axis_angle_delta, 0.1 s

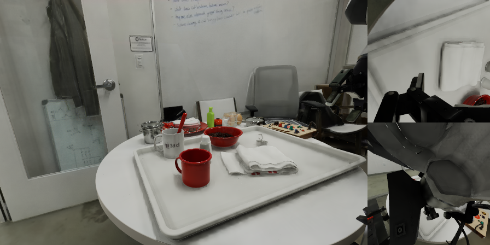R 361 -147 174, 18 54 -82, 32 76 57, 84. Camera 136 480 301, 85 -46 -25, -48 -87 -5

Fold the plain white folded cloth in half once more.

position: 2.9 -0.4 -3.6; rotation: 0.75 -0.55 -0.37 6.9
